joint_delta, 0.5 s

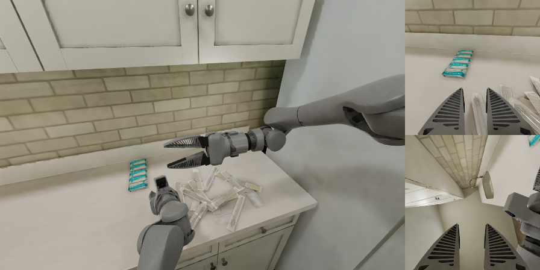R joints 49 -26 -135 -65 155 -69 57, 443 122 353, -26 96 -2, -23 -8 -97, 57. L joints 67 -11 17 -125 -10 44 49, 546 217 77, 75 39 -54, 46 -89 1, 49. Base. Camera 52 22 651, 86 1 -50, 1 -100 -1

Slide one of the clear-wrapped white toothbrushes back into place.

R500500500500500500500501 L532565485438487517447501 B500500500
